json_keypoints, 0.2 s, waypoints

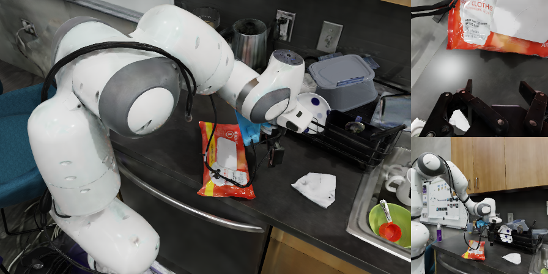R 471 -155 214, -1 2 -100, 77 63 1, 86. Camera -189 -351 1014, 58 35 -74, 52 -85 0
{"arm": {"points": [471.8, -157.4, 334.1, 430.1, -188.4, 213.6, 512.2, -121.1, 214.6]}}

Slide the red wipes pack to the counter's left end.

{"arm": {"points": [472.0, -142.0, 334.1, 430.2, -173.6, 213.9, 514.3, -109.8, 214.3]}}
